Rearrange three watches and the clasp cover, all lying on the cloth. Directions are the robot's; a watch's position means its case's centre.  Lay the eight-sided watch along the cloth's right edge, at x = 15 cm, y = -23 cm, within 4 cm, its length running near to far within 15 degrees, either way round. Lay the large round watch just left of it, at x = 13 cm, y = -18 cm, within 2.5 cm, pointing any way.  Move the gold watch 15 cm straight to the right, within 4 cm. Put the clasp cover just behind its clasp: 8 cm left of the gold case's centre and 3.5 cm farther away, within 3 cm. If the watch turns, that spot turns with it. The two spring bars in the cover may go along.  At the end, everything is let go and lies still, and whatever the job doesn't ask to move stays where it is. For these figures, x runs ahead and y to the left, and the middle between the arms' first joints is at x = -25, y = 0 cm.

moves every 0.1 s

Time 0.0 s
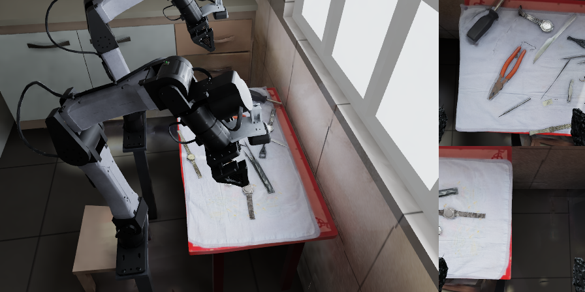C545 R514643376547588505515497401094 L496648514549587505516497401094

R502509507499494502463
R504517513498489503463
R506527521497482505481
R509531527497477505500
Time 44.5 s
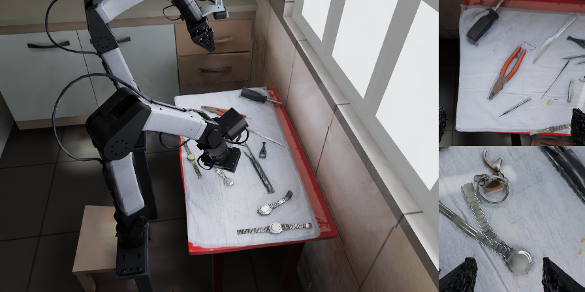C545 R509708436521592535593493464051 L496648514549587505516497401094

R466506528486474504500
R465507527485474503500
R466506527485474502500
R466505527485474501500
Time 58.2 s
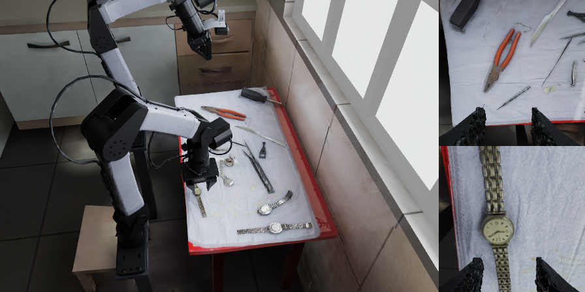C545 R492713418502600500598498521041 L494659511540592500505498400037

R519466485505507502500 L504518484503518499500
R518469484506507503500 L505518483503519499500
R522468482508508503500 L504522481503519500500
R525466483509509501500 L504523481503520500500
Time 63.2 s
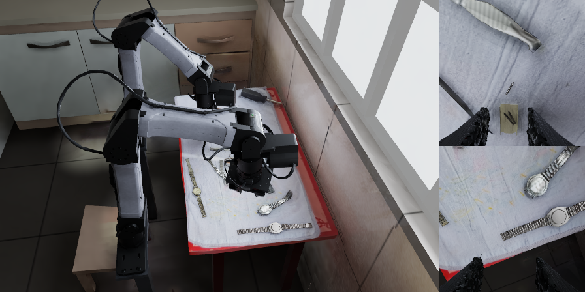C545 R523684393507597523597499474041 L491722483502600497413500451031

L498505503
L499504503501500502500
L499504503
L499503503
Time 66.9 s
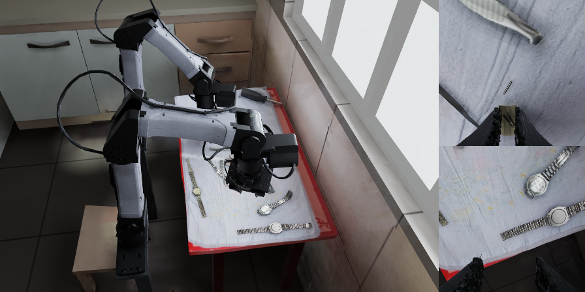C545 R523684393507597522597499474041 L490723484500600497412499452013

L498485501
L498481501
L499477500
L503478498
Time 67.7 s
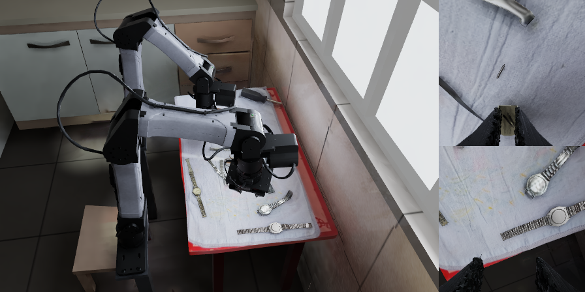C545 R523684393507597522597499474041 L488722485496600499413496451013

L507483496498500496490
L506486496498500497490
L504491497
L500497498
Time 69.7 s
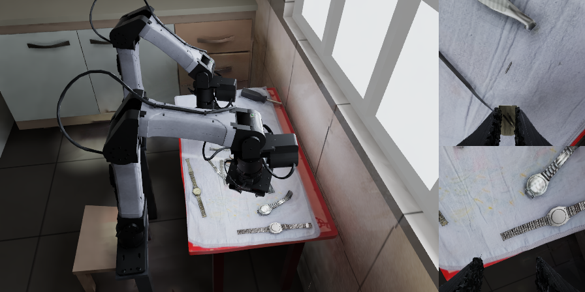C545 R523684393507597522597499474041 L489717484499600498413498451013

L500501470
L501501471
L501502467
L501503466501496500490
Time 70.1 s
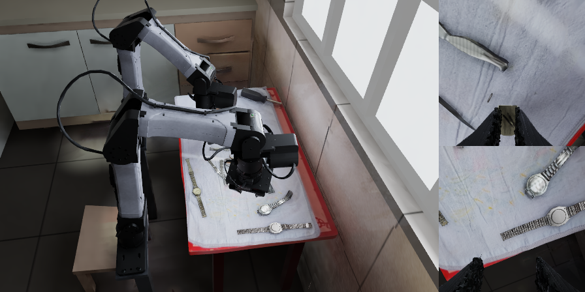C545 R523684393507597522597499474041 L489717475499600497411498454013

L501503466501496500490
L501502462501496500490
L501502463501495499490
L501502466501496500490
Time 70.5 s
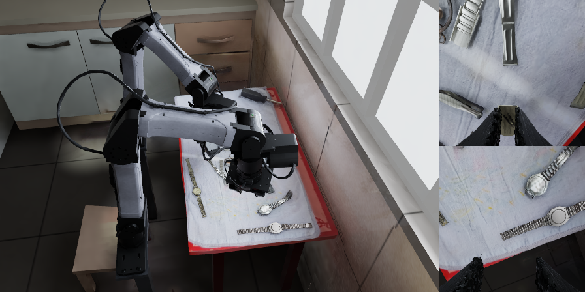C545 R523684393507597522597499474041 L490718462499600497411498454013

L500503465501496500490
L500503467501495500490
L499503468501496500490
L498503479501496501490
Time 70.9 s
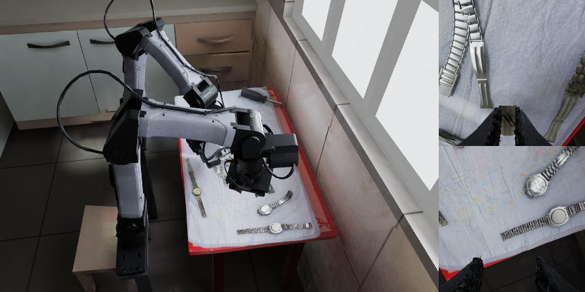C545 R523684393507597522597499474041 L490718450500600497411499454013

L499505484502496501490
L498507487502496501490
L497508486502498501490
L497507487
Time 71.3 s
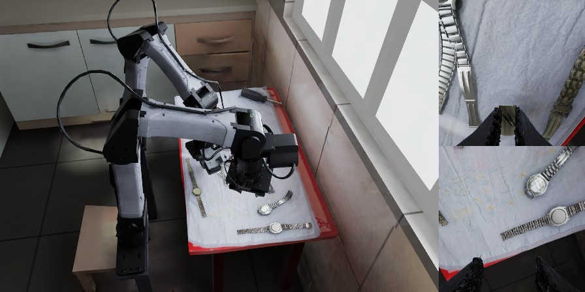C545 R523684393507597522597499474041 L490719445500600497412498452013

L500506489
L501508492
L500510495
L500512496
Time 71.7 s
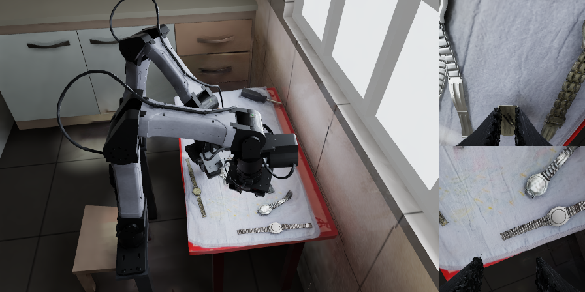C545 R523684393507597522597499474041 L489720444499600498412498452013

L501510497
L501509497
L500509499
L499509499
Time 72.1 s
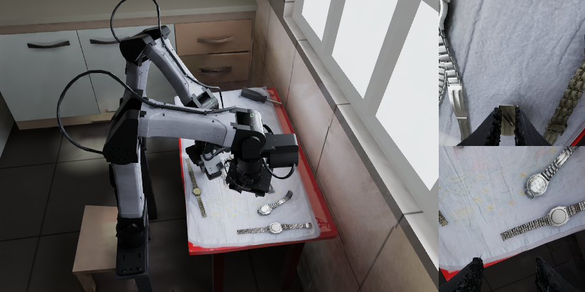C545 R523684393507597522597499474041 L490721443499600497413498452013

L499509500
L498509500
L498508501
L497508501
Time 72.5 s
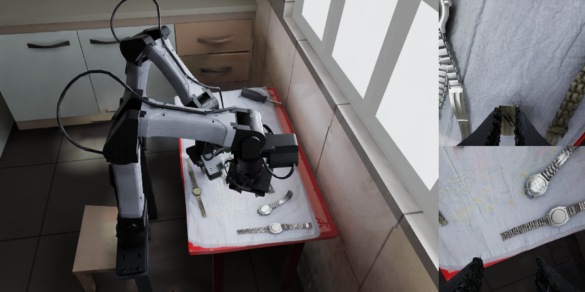C545 R523684393507597522597499474041 L490721443500600497413498451013

L497508501
L497507501
L497506502
L498504503
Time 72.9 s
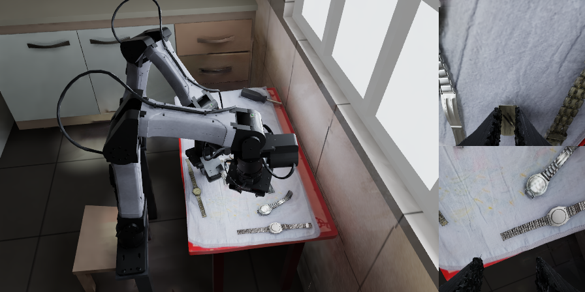C545 R523684393507597522597499474041 L490723442499600497413498451013

L500502503
L500500502
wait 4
L500500501501500500514
L500500501501500500511
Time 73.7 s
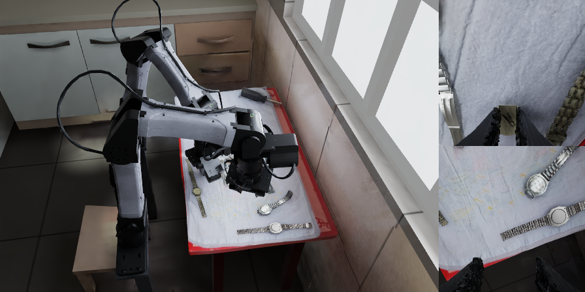C545 R523684393507597522597499474041 L489723442499600498413498451019

L500500501500500500508
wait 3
L500485501
L500470501
L500449501
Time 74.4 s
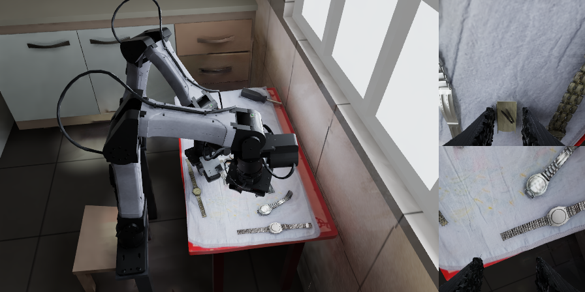C545 R523684393507597522597499474041 L489723443498600499413498451024

L502428499
L503416498
L499415501
L492433506
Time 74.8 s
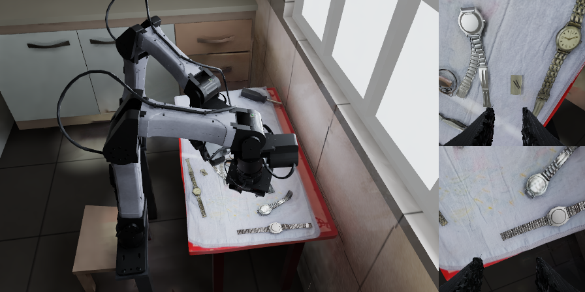C545 R523684393507597522597499474041 L493702440502600496413500451024

L488449509502500503500
L487467509502500503500
L490475507
L493480504
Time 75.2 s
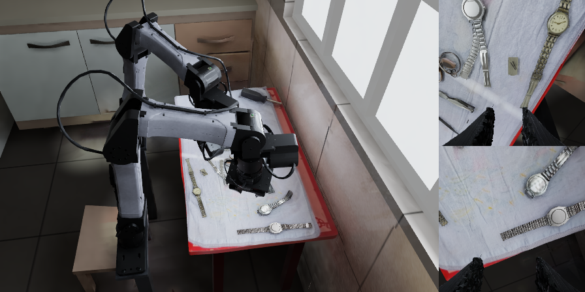C545 R523684393507597522597499474041 L490696442498600500413498451024

L496480502
L498480500
L499480500498500498500
L499483499497500498500
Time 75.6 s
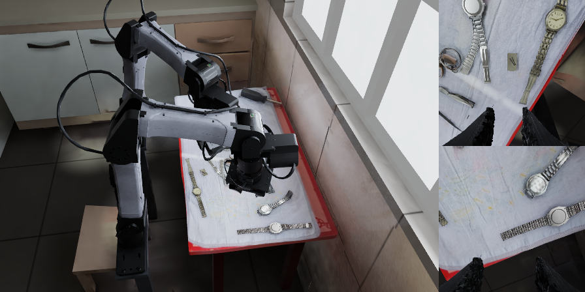C545 R523684393507597522597499474041 L490693442499600499413498451024

L499488500
L498495500
hold
L501502499
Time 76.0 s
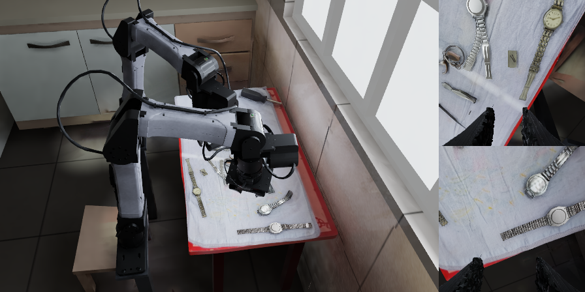C545 R523684393507597522597499474041 L490691443500600498413499451024

L501502498
L501502498
L501502498
L501501498
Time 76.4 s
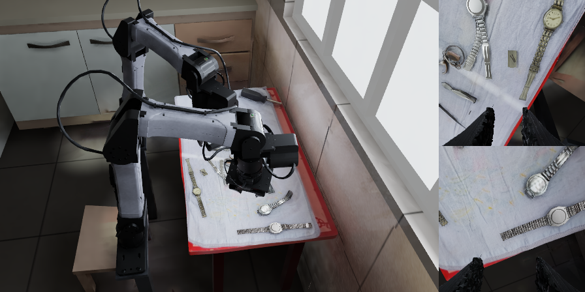C545 R523684393507597522597499474041 L490691443500600498413499451023

L501501498
L501502499
L501502499
L500502499
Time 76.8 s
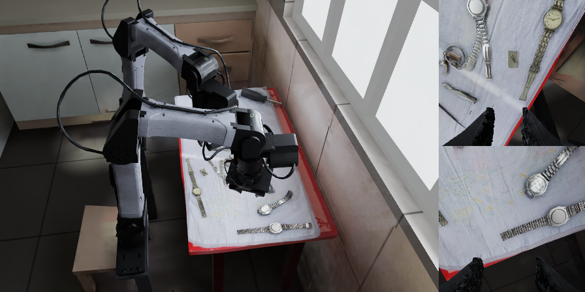C545 R523684393507597522597499474041 L490690443500600498413499451023

L500502499
L500502499
L501502499
L500502499
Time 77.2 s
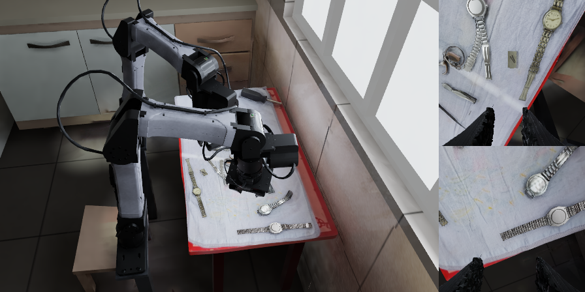C545 R523684393507597522597499474041 L490690443500600498413499451023

L501502499
L501502499
L501502500
L501502500
hold
L501502499
done
